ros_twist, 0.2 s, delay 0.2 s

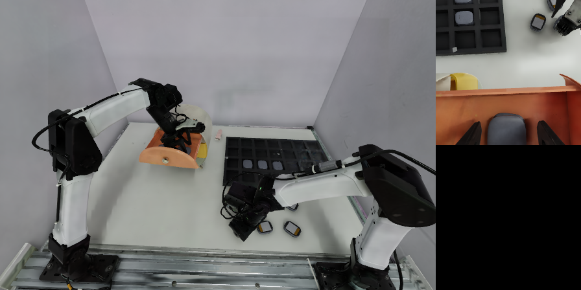R 139 -90 26, 13 12 -98, -71 70 -1, 66. L 346 123 204, -8 -49 -87, -99 13 2, 59. Camera -174 2 672, 75 1 -66, 2 -100 2

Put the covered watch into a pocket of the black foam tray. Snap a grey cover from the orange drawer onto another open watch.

right_twist: {linear: {x: 0.001, y: 0.002, z: -0.001}, angular: {x: 0.00, y: 0.00, z: 0.00}}
right_gripper: {position: 0.067}
left_twist: {linear: {x: 0.001, y: 0.002, z: 0.001}, angular: {x: -0.01, y: -0.01, z: -0.01}}
left_gripper: {position: 0.058}
